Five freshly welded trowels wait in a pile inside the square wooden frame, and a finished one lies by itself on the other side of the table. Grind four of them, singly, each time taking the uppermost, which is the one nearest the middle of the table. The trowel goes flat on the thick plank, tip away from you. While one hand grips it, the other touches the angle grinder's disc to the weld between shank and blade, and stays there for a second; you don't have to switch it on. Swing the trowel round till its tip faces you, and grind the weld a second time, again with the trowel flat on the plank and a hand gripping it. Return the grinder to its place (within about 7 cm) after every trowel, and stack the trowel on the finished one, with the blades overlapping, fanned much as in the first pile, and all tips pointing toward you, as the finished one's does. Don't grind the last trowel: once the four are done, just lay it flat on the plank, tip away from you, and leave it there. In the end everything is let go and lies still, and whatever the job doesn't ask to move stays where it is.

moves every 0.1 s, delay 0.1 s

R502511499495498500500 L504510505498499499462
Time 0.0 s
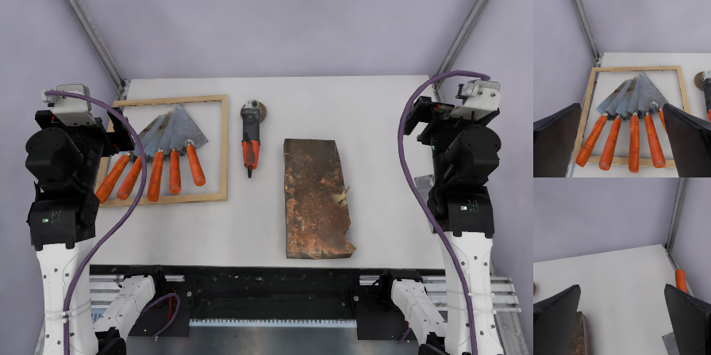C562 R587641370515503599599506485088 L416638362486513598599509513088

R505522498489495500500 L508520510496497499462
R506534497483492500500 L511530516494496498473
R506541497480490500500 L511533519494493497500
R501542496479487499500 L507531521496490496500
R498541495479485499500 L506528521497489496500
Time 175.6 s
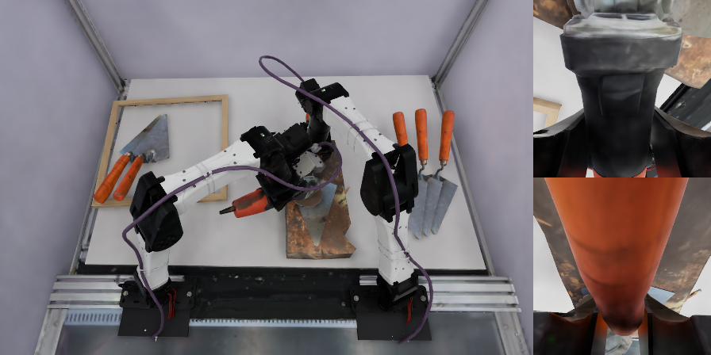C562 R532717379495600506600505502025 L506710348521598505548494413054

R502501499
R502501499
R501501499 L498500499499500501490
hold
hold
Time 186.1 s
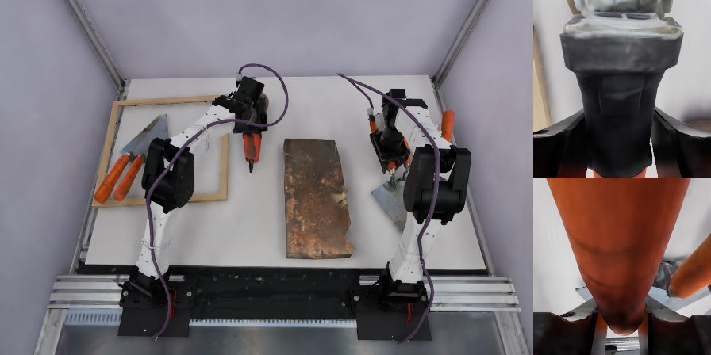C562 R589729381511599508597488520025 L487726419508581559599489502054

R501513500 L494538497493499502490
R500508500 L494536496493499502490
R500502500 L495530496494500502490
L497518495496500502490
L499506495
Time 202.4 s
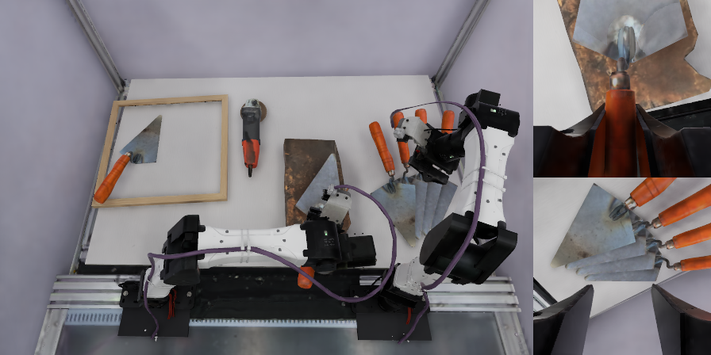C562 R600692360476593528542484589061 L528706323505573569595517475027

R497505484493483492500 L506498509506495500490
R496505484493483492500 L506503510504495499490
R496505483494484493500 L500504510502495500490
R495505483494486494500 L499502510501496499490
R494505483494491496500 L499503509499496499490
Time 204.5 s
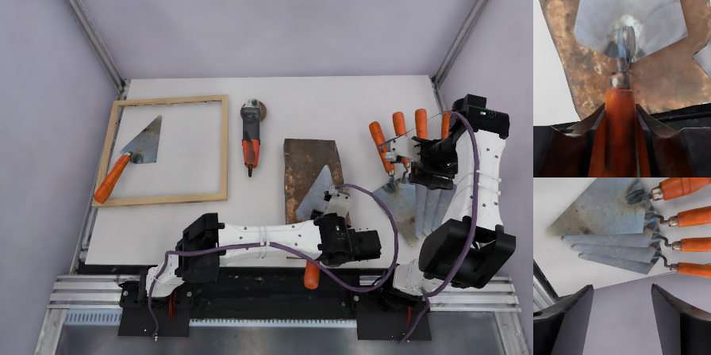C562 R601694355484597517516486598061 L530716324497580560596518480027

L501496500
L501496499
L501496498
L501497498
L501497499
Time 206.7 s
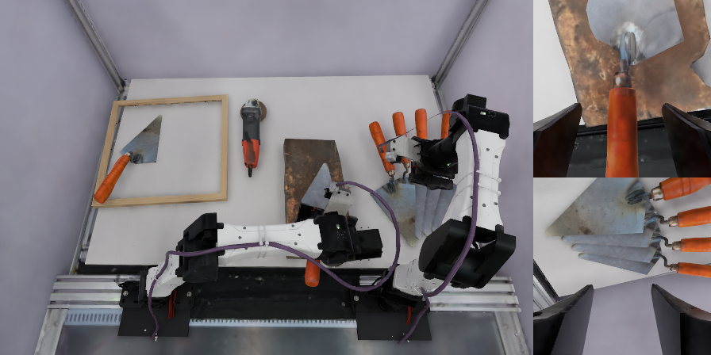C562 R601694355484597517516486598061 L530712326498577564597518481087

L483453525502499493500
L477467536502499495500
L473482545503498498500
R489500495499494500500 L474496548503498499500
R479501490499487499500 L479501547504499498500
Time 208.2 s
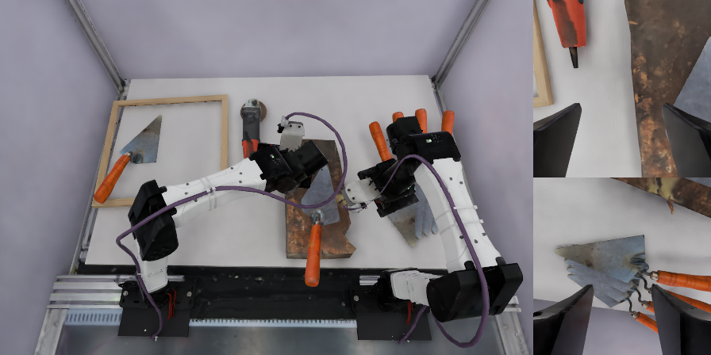C562 R571695343482598506456487589061 L508703367497571571599510494087

R468502480499476494500 L485494547506501494500
R469502480499477494500 L486494547506501494500
R469502480499477494500 L486494546506501495500
R470502480499478494500 L486494546506501495500
R470502481500478493500 L485496547506500495500
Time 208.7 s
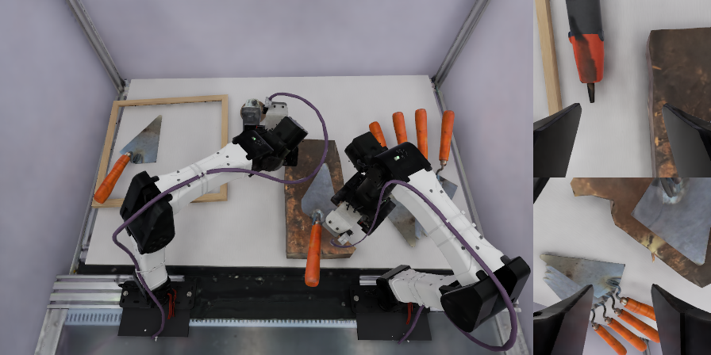C562 R556696336485599500427489567061 L500703383497568573600507498087

R470503481500479493500 L485499548506500495500
R470504482500479493500 L485502549505500496500
R470504484500480493500 L486505549505501497500
R469503486501480493500 L487508550505501498500
R468501487502480494500 L489506550505501497500
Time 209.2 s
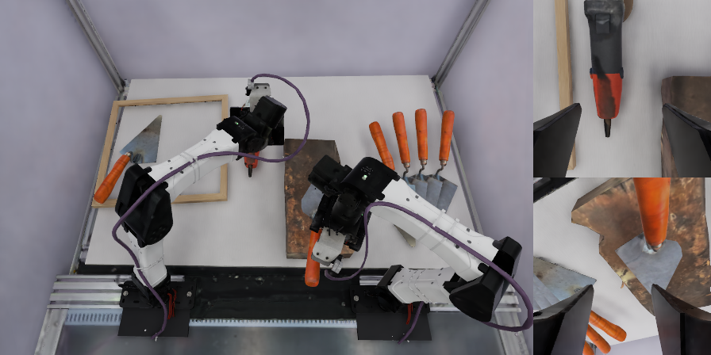C562 R542698327492600495408495539061 L491702398496564576600504503087

R476497494503486496500 L496500540505502496500
R480494498504489498500 L498495538506502496500
R484494501504492499500 L499492535507502496500
R484494500504491499500 L498493535507502496500
R484495499503492499500 L496496533506501496500
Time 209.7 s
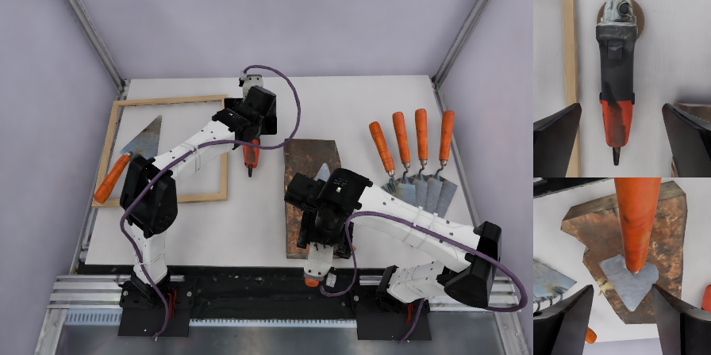C562 R534699322498600494402500521061 L487705408495563578600503504087

R489495502503495500500 L496497530505501497500
R492494504503497501500 L499496527505502497500
R495494505503498501500 L501495525505502497500
R495494505503499501500 L500495524505502497500
R495494505503499501500 L499495524505502497500
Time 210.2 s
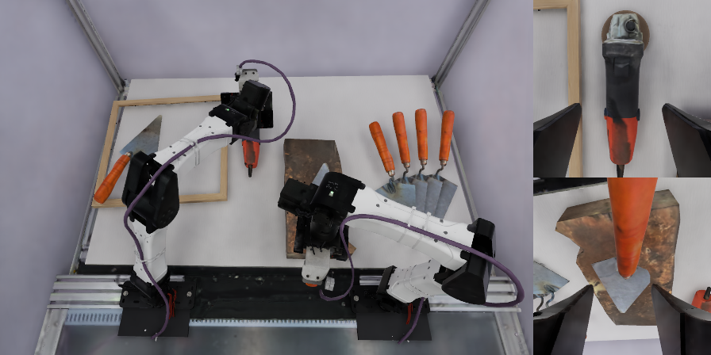C562 R532700321500600494401501516061 L485705414495562579600502505087

R495494505503499501500 L498496524504501497500
R496495504 L499495522504501497500
R497498502 L501495520504502498500
L501496516504502498500
L502497514504502498500
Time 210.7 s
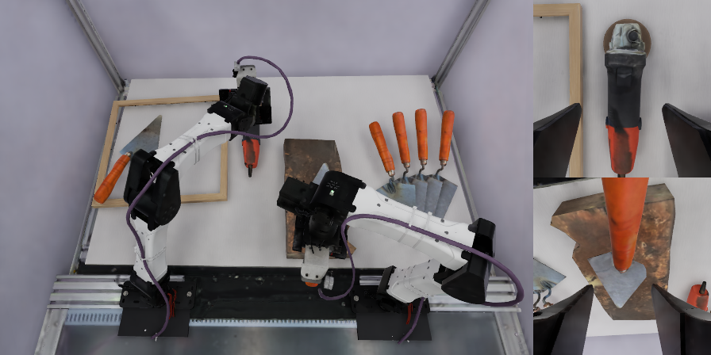C562 R531698322499600497401499515061 L484705417495561579600501506087

L502497514504502498500
L501497514504502498500
L501497514503502498500
L501498512503501498500
L501498509
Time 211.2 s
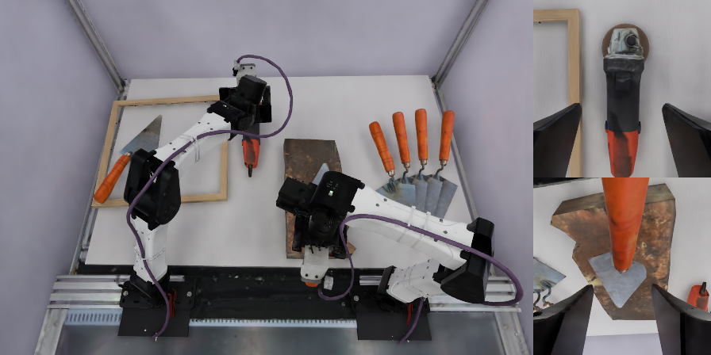C562 R531698322499600497401500515061 L484705419496560580600500505087

L502497504
L502496501
L501497500
L501497500
L500498499
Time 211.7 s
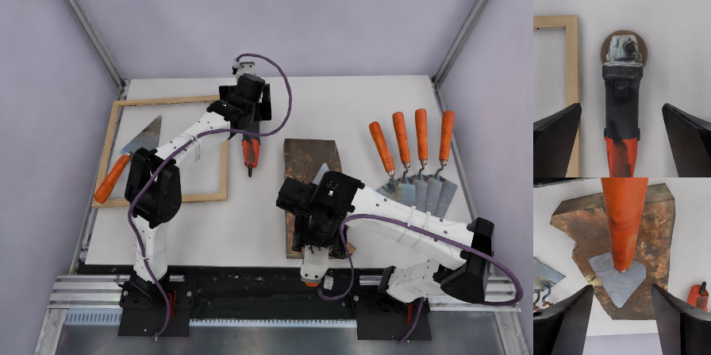C562 R531698322499600497401499515061 L484705421497558581600499504087

hold
hold
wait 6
R501509505500501501493 L500513499494500501500
R501518510500501502493 L501526499489501501500
R502530512500501502495 L502540499484501501500
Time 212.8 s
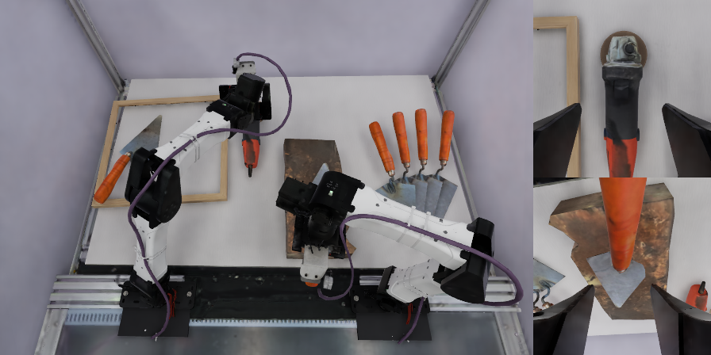C562 R530699323498600497401498515057 L484704421497559581600499504087

R504540511500501502500 L502553499480501501500
R503538507 L499560496481501501500
R500531505500500503500 L498558495484500501500
R498519503501500503500 L497541494489500500500
R499515502 L499534496493499499500
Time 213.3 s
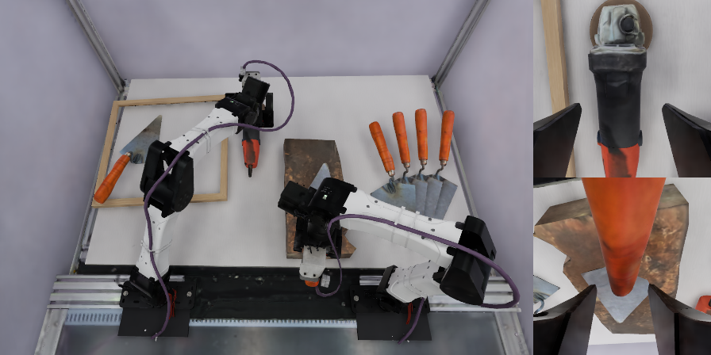C562 R531711326498600497401499516055 L485720421498572569600502502087

R501515500 L498531497496499499500
R504516499 L497533498497499499500
R505514498 L497536498497499499500
R505511498 L497534498497499500500
R505508498 L497530500497499500500
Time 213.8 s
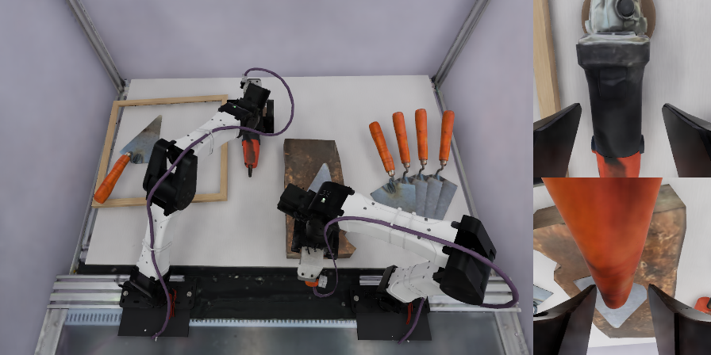C562 R530714326496600499401496516055 L486727420498574567600501501087

R505507498 L497527500
R506506497 L496526499
R507506497 L496526498
R507506497 L495527497497498500500
R506505497 L495526497497498500500
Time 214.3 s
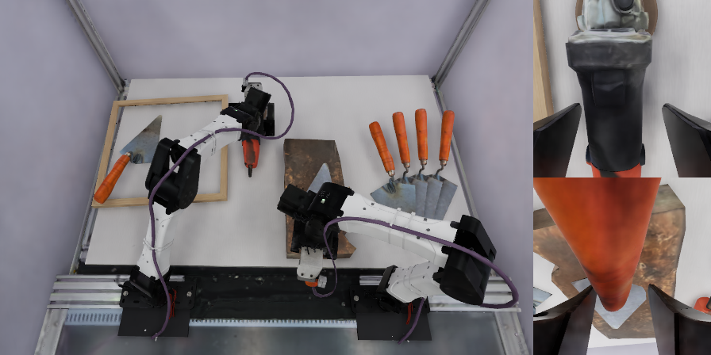C562 R530715326496600499401496516055 L486731421499574568600501501087

R504502499 L495523497497498500500
R502501500 L495520497
L495518497
L495518497
L495518497
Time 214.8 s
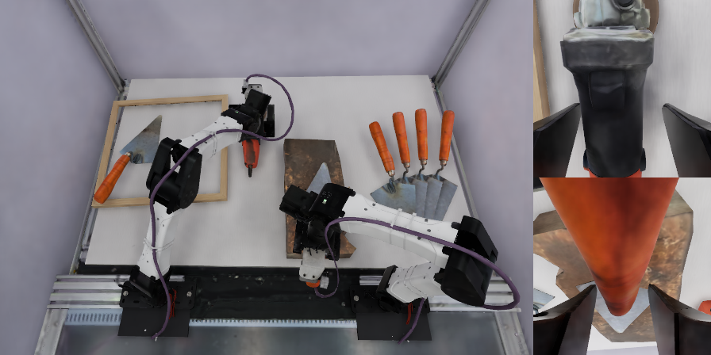C562 R531716326496600498401496516055 L486733421499574568600501501087

L495517497
L497512497
L499504499
L501498500
L502496501
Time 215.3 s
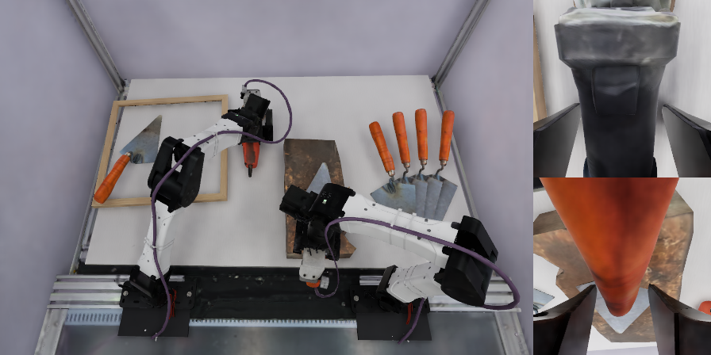C562 R531716326496600498401497516055 L484738420497576565600502503087

L501496501
L501497500
L501497500
L501497500
L501497500
L501497500
L500497500
L500497500
R500500500500500500460 L501497500501501500460
R500500500500500500460 L501497500501501500460
R500500500500500500460 L500497500501501500460
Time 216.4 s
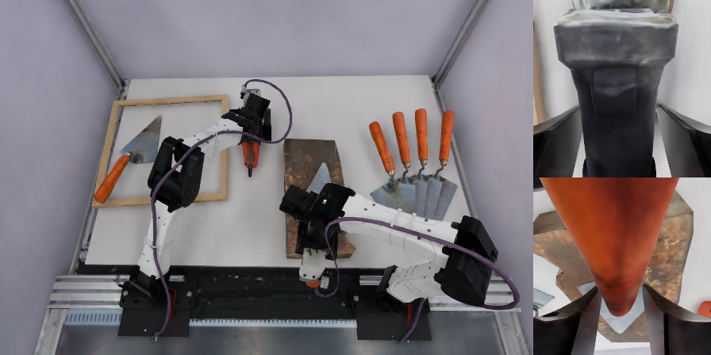C562 R531716326496600497401497516034 L485738420497576565600501503066

R500500500500500500476 L500497500501501500460
R500500500500500500475 L500497500501501500460
R500500500500500500475 L500498500500500500460
L500485499
L500472498
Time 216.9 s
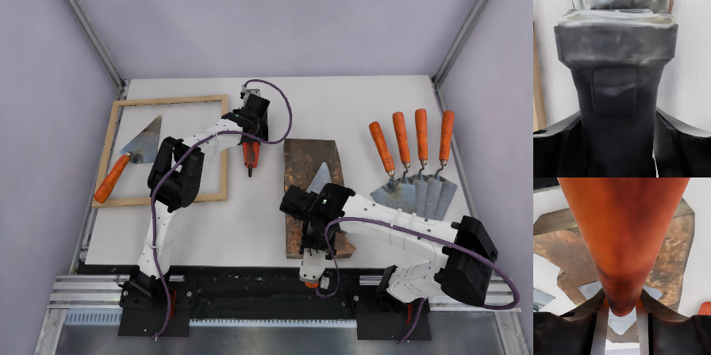C562 R531716326496600497401497516026 L485738420497575566600501503055

L500459497500501500490
L500445495500502500490
L501431492500506500490
L501418492501509500490
L503419497504508498490
L505420505508505496490
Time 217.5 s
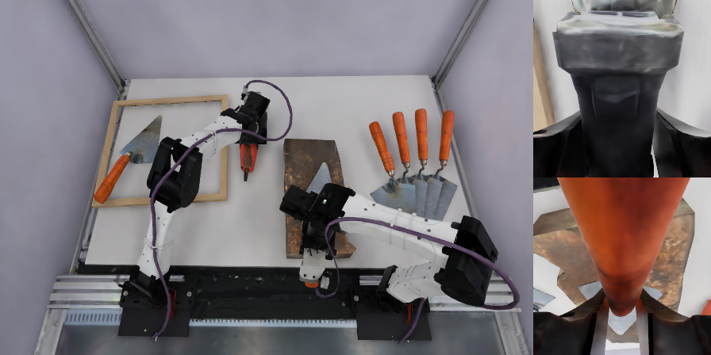C562 R531716326496600497401497516026 L483738414497583556600505497055

L507421515514502494490
L508422521517501493490
L509422523518500493490
L509422523518500493490
L509423524518500493490
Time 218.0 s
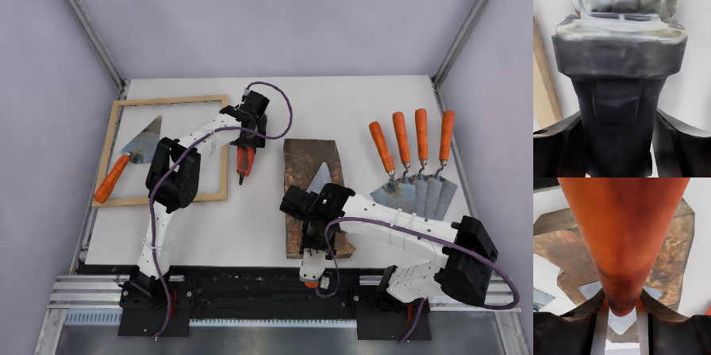C562 R531716326496600497401497516026 L482737410497586550600507494055

L511424527519499492490
L513428531521499491490
L513435531521498490490
L510435521517502492490
L508440511511506495490
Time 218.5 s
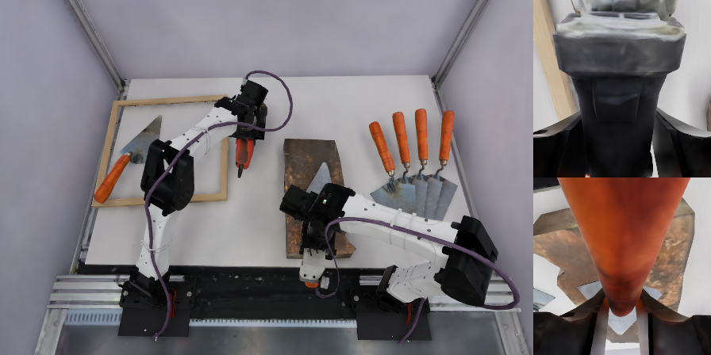C562 R531716326496600497401497516026 L483724412500583556600505493055

L506448500505512498490
L506458490500516500490
L507473478495522502490
L509483470493526503490
L512494466492529503490
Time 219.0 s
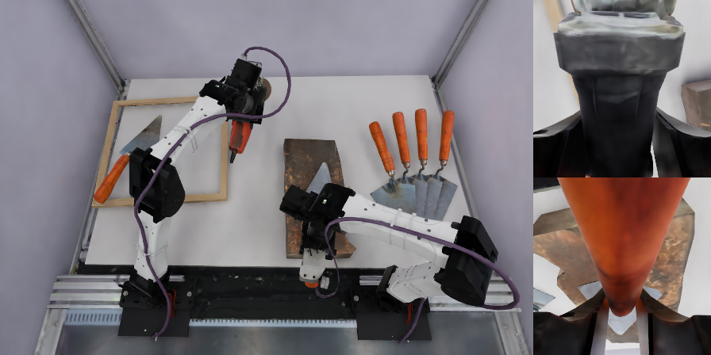C562 R531716326496600497401497516026 L484702411509579561598504479055

L516499465492531502490
L518503465493532502490
L520508463493533502490
L522513460492533503490
L523519457490534504490
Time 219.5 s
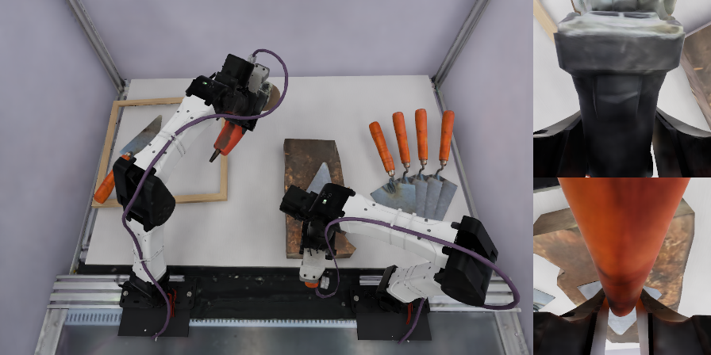C562 R531716326496600497401497516026 L484693400523582553587508451055

L522522456489534505490
L522524457489534505490
L520525456489534506490
L520524455489534506490
L520523454489534506490
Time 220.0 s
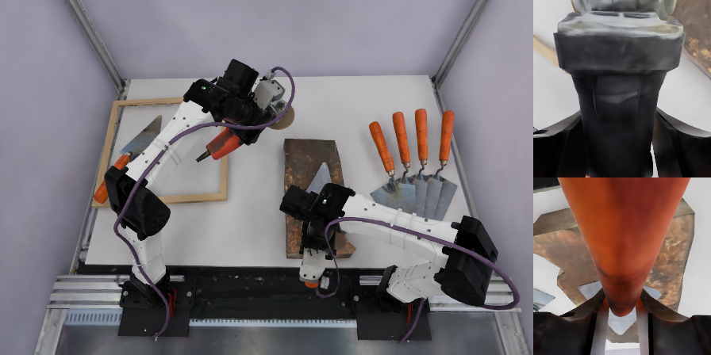C562 R531716326496600497401497516026 L488689387531586541564513424055

L520523453489534506490
L519524452488534506490
L519526452488534507490
L519531455488533507490
L519535458488533508490
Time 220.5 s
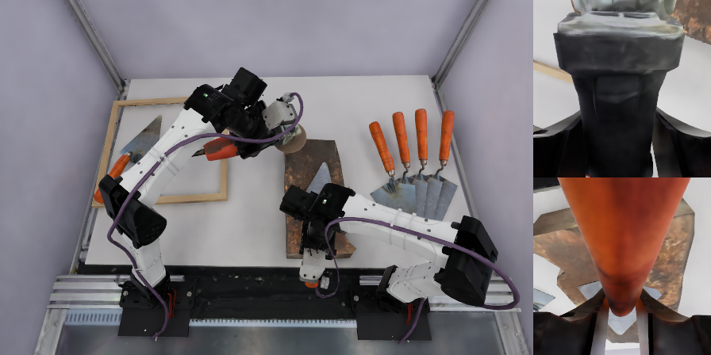C562 R531716326496600497401497516026 L492685375535588531533519407055

L518541464487531508490
L517545468487528508490
L515547470486526508490
L514549471486524508490
L512545474485519506490
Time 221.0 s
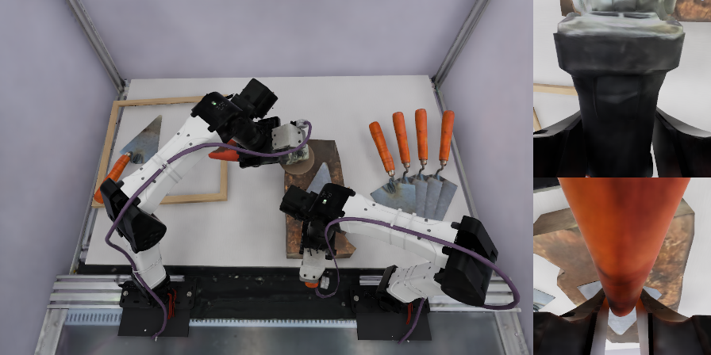C562 R531716326496600497401497516026 L495686368535591523502524403055

L513545474485518506490
L512544475485516505490
L512545474485516506490
L511545474484514505490
L511544474484514505490
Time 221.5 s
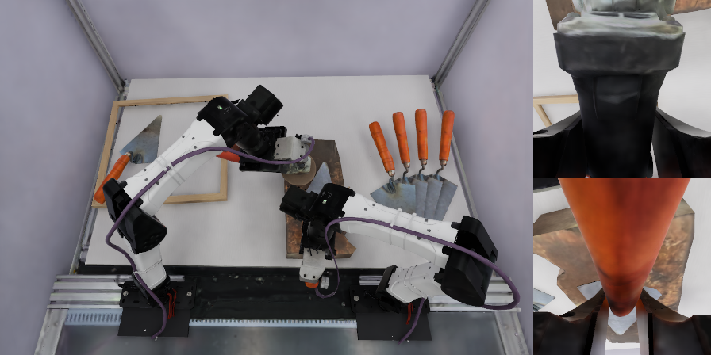C562 R531716326496600497401497516026 L497688365534592519486525404055

L511544474485514506490
L511545473485515506490
L510545474484512506490
L508543476484509505490
L507541479484506504490
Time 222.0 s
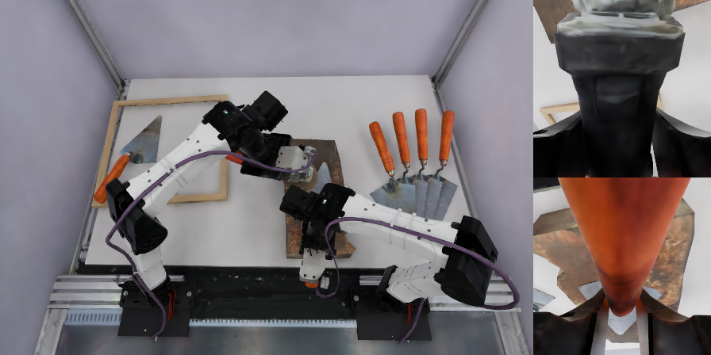C562 R531716326496600497401497516026 L499689363533593517475526407055

L506540480484505504490
L505540480483505504490
L505540480484504504490
L506538481484504504490
L506533483486503503490
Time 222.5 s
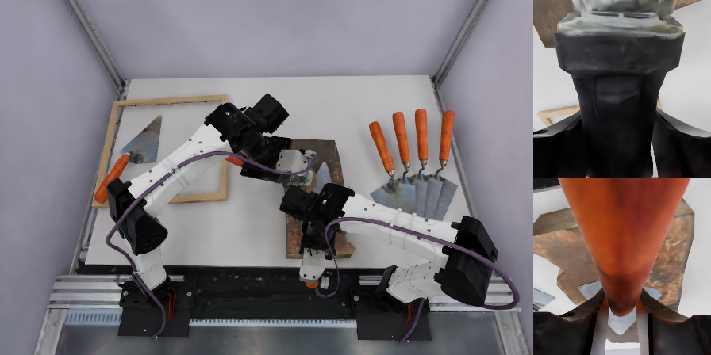C562 R531716326496600497401497516026 L498692362532594513473522406055

L507524488489503502490
L507518491491502501490
L504512494494501501490
L501506496496501500490
L499500497
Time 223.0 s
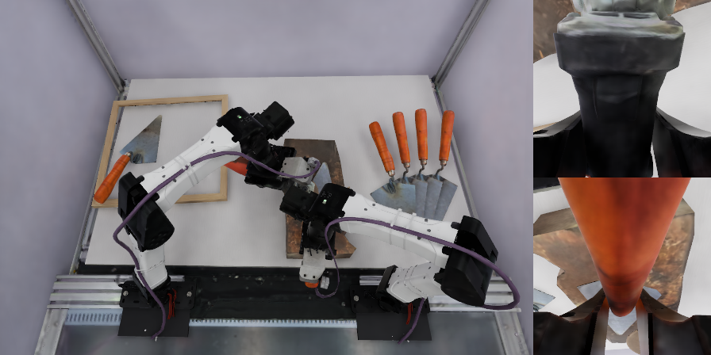C562 R531716326496600497401497516026 L500700359530595503470512405055

L498498498
L497498498
L497498499
L497498499
L497498499
L497498499
L498498499
L498497499
L498497499
L499497499
L500503496500498501490
L502509493501496503490
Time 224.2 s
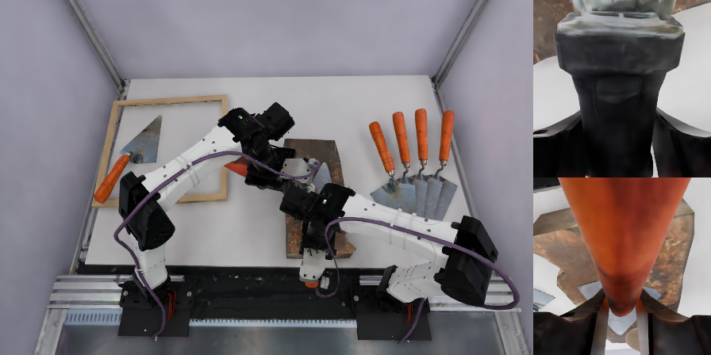C562 R531716326496600497401497516026 L501700358531595501469511405055

L503515492501494504490
L505517491501493504490
L507515493503493504490
L506512498504492503490
L504510502505492503490
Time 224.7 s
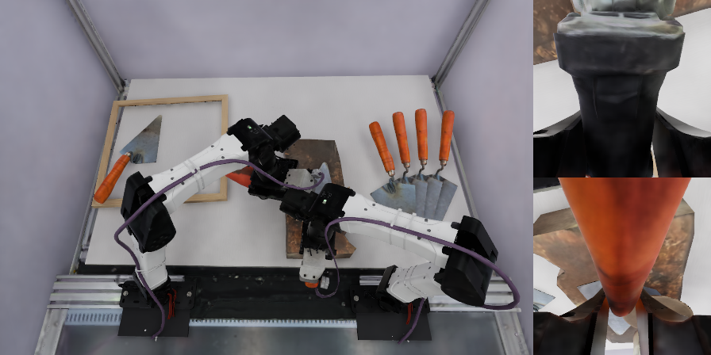C562 R531716326496600497401497516026 L502706353526597498471506405055

L502507505505493502490
L500506505504493503490
L500507504504494503490
L501508502504494504490
L501510501504494504490
